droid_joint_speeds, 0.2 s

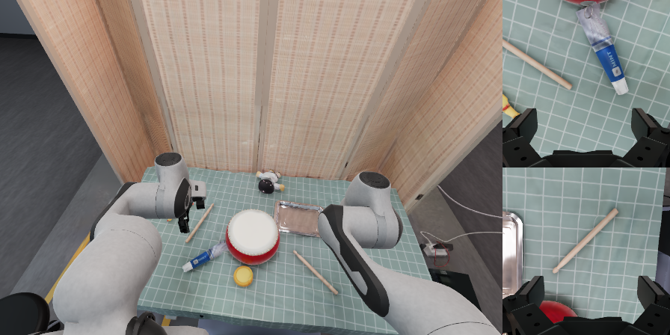R joints 0 -40 1 -153 0 112 46, 329 -247 301, -2 -2 -100, -100 0 2, 85. L joints 5 -24 0 -147 1 124 37, 402 287 261, 1 1 -100, -98 -22 -1, 85. Camera -51 50 1059, 68 1 -73, 5 -100 4

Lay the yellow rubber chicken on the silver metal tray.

[0.00, 0.00, 0.00, 0.00, 0.00, 0.00, 0.00, 0.00, 0.10, 0.47, 0.03, 0.23, 0.00, 0.23, -0.25, 0.00]
